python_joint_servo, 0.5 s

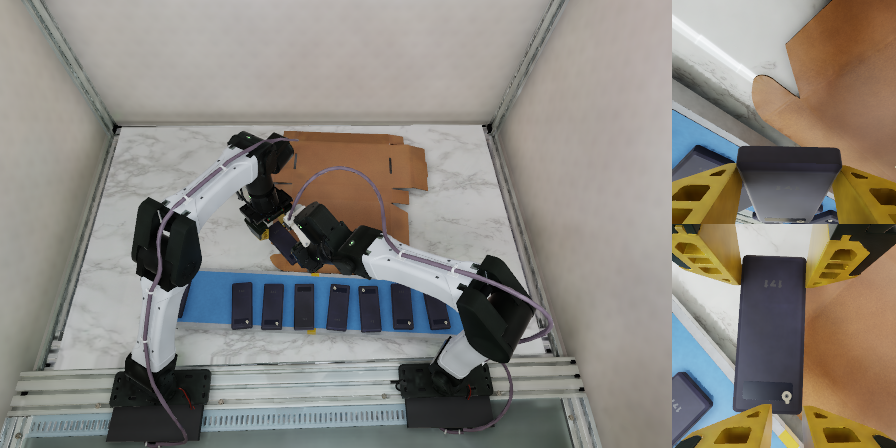R joints 52 90 61 -24 5 5, 271 3 128, 44 41 -80, 69 -73 1, 15. L joints -29 125 113 -82 11 -71, 332 72 105, -17 -12 -98, 65 -76 -2, 45. Camera -157 -26 977, 50 -5 -87, -3 -100 4
right.servo_j([0.903, 1.565, 1.060, -0.419, 0.080, 0.082])
right.gripper.move(0.015)
left.servo_j([-0.515, 2.185, 1.966, -1.436, 0.187, -1.233])
left.gripper.move(0.045)

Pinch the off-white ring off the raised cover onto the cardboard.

right.servo_j([0.899, 1.610, 1.065, -0.385, 0.076, 0.076])
right.gripper.move(0.014)
left.gripper.move(0.000)
